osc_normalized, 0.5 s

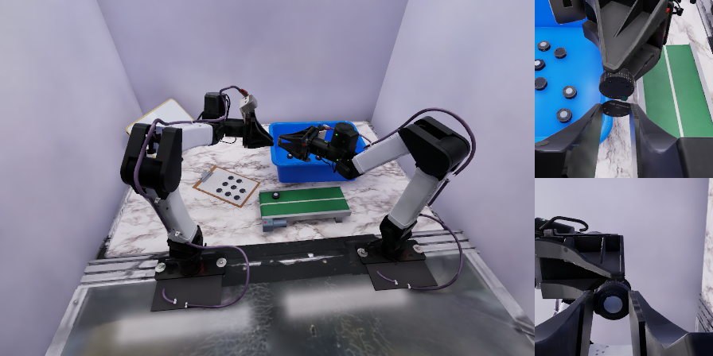R 301 -3 232, 57 82 6, -2 8 -100, 28. L 296 48 243, -2 -99 -10, -100 2 2, 22. Camera -386 112 710, 73 -6 -68, -8 -100 0

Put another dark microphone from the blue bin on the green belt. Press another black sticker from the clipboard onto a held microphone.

[0.000, 0.000, 0.000, 0.000, 0.000, 0.000, 0.67, -0.003, -0.039, 0.000, 0.000, 0.001, 0.000, 0.73]
